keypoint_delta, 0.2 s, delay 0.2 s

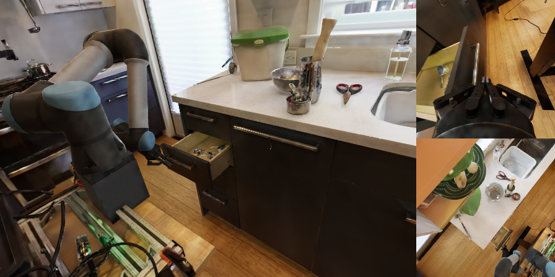R -274 607 838, 69 70 -19, -60 40 -69, 1. Camera 369, -7 51 86, 99 13 0

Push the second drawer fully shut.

R519499520500500503506498509
